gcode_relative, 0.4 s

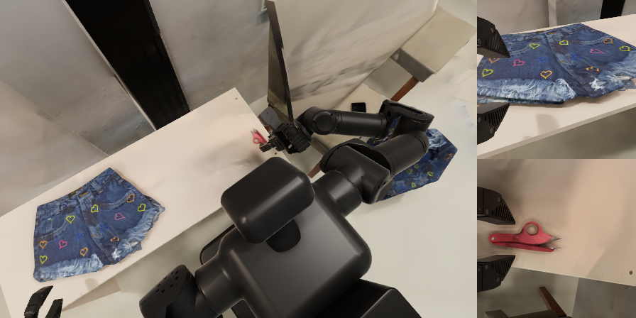R 292 -251 32, 37 6 -93, 14 -99 0, 42. L 268 630 119, 65 -33 -69, -62 29 -73, 60. Camera 36 84 1038, 25 -19 -95, -60 -80 0

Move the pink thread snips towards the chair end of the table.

T1 G91 G1 X4.4 Y0.8 Z-12.2 A0.0 B0.0 C0.0 S43.6
T2 G91 G1 X0.0 Y0.0 Z0.0 A0.0 B0.0 C0.0 S60.2
